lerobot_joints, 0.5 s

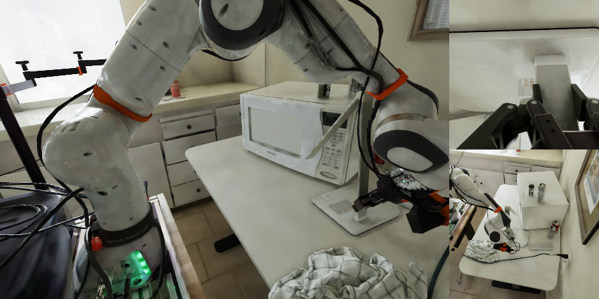R joints -14 43 -14 -95 47 116 -139, 606 -170 66, 6 54 -84, -99 12 0, 35. Camera 57 -472 518, 36 83 -42, 90 -43 -9
{"j1.pos": -14.2, "j2.pos": 43.0, "j3.pos": -14.3, "j4.pos": -94.6, "j5.pos": 46.8, "j6.pos": 115.6, "j7.pos": -138.7, "grip.pos": 40}

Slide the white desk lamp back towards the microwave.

{"j1.pos": -14.3, "j2.pos": 43.4, "j3.pos": -14.3, "j4.pos": -93.9, "j5.pos": 46.8, "j6.pos": 115.0, "j7.pos": -138.4, "grip.pos": 85}
